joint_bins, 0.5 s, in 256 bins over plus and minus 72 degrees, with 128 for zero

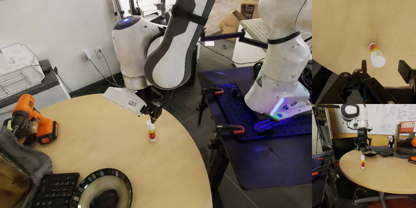R joints 28 16 -23 -144 14 157 123, 463 23 157, 0 -1 -100, 76 -64 0, 60. Camera 420 451 641, 0 -71 -70, -99 9 -9

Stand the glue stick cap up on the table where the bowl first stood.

114 147 144 132 142 143 115 174
